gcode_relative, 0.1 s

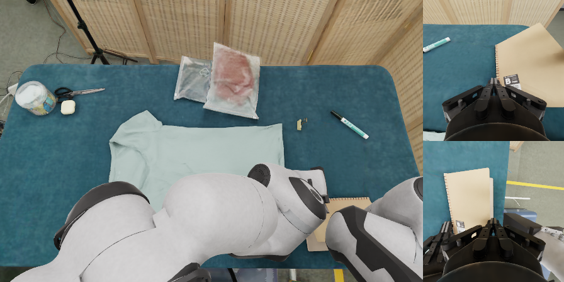R 281 -395 102, -21 -3 -98, -97 -10 21, 1. L 416 -347 25, 6 -68 -73, -100 -9 0, 1. Camera 246 -31 853, 36 2 -93, 7 -100 0

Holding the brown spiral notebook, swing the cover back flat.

T1 G91 G1 X0.8 Y0.0 Z1.3 A0.0 B0.0 C0.0 S0.0
T2 G91 G1 X0.0 Y0.0 Z0.0 A0.0 B0.0 C0.0 S0.0
